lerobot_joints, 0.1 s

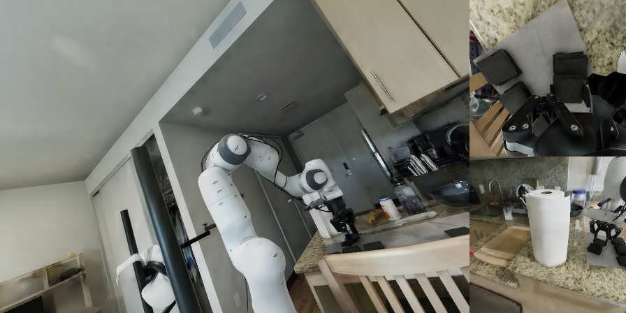R joints -2 -7 12 -139 2 132 89, 469 81 41, 0 0 -100, 99 14 0, 49. Camera -203 -599 346, 41 89 22, 87 -31 -38
{"j1.pos": -2.4, "j2.pos": -7.4, "j3.pos": 12.2, "j4.pos": -138.8, "j5.pos": 2.1, "j6.pos": 132.0, "j7.pos": 89.2, "grip.pos": 55}

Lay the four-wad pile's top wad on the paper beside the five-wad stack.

{"j1.pos": -4.3, "j2.pos": -9.1, "j3.pos": 8.9, "j4.pos": -138.7, "j5.pos": 2.1, "j6.pos": 129.7, "j7.pos": 78.1, "grip.pos": 43}
